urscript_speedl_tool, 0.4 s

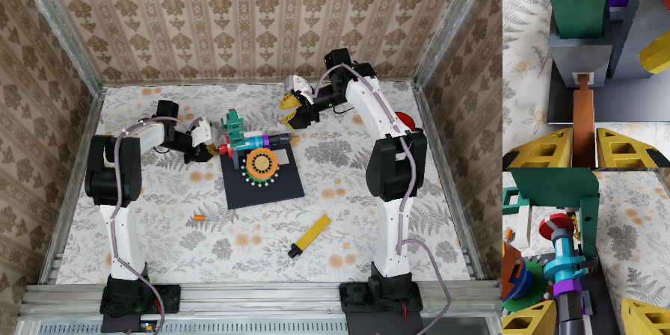R 72 759 603, -86 51 -1, -1 -1 100, 43. L -141 924 591, 73 67 14, 18 1 -98, 14. Camera 965, -2 87 50, 100 2 0

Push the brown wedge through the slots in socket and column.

speedl(in_tool([-0.001, -0.002, -0.025, -0.05, -0.02, 0.03]), a=5) # right
rq_move(135) # right
speedl(in_tool([-0.004, 0.002, -0.001, 0.01, -0.06, -0.04]), a=5) # left
rq_move(227) # left
